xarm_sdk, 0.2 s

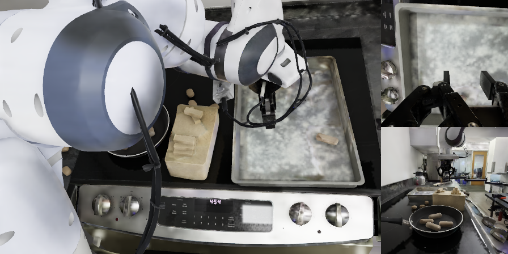R 546 -190 136, -3 -6 -100, 100 8 -4, 46. Camera -4 -208 872, 56 22 -80, 14 -98 -17
arm.set_servo_cartesian([545.6, -190.0, 135.8, -177.8, 3.5, 94.9])
arm.set_gripper_position(443)

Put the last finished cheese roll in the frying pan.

arm.set_servo_cartesian([564.8, -273.0, 103.3, -179.3, 4.6, 79.1])
arm.set_gripper_position(446)
